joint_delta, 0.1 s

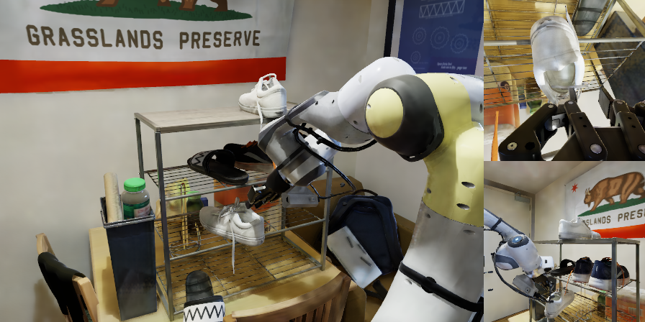R joints 14 -4 -14 -134 62 157 -64, 615 22 367, 58 36 -73, -26 93 26, 34. Camera -314 474 818, 88 -39 -29, -41 -91 0

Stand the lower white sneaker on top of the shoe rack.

R505506494509506504485501
